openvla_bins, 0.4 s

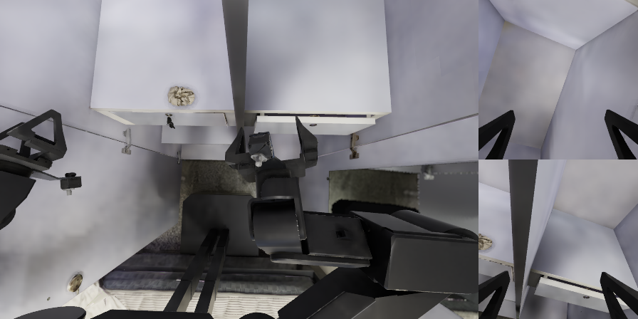R 55 -57 334, 0 -89 45, 95 -14 -28, 99. L -383 -69 341, 2 -89 45, -93 16 34, 99. Camera 590, -2 -10 -99

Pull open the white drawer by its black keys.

128 128 128 128 128 128 253 142 124 158 104 117 136 111
